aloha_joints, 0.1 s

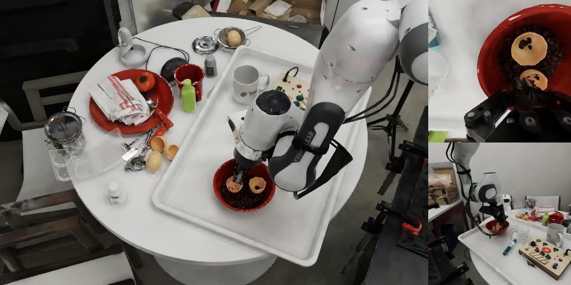R joints 13 46 -2 -123 3 180 0, 566 109 56, 18 3 -98, -14 99 1, 4. Camera 321 713 1148, 26 -51 -82, -89 -45 -1
[0.235, 0.797, -0.041, -2.152, 0.060, 3.145, 0.005, 0.05]

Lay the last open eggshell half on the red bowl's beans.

[0.235, 0.786, -0.041, -2.162, 0.060, 3.146, 0.004, 0.00]
